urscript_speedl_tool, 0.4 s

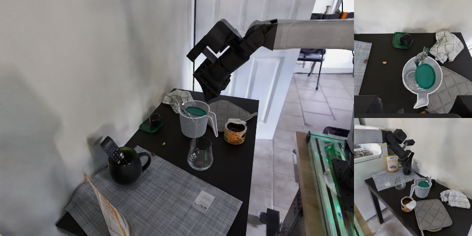R 101 325 596, -46 73 50, 52 -24 82, 34. Camera 558, -2 57 82, 100 3 0

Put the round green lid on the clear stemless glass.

speedl(in_tool([0.058, 0.004, 0.097, -0.21, -0.14, -0.07]), a=5)
rq_move(138)
